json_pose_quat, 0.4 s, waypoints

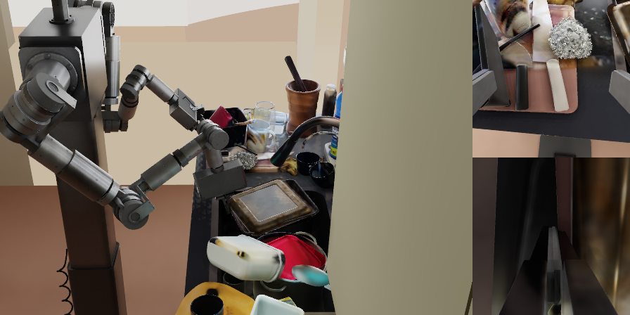R 474 -106 -2, 21 5 -98, 95 23 21, 0. L 403 150 151, 69 6 -72, 8 -100 0, 80. Camera 486 -1777 1131, 1 87 -49, 100 -1 0
{"right": {"position": [0.474, -0.106, -0.002], "rotation": [0.067, 0.616, 0.780, 0.082], "gripper": 0.000}, "left": {"position": [0.403, 0.150, 0.151], "rotation": [0.016, -0.927, -0.039, -0.373], "gripper": 0.080}}

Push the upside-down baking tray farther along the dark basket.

{"right": {"position": [0.482, -0.103, 0.000], "rotation": [0.068, 0.620, 0.777, 0.081]}, "left": {"position": [0.404, 0.152, 0.150], "rotation": [0.014, -0.925, -0.041, -0.377]}}
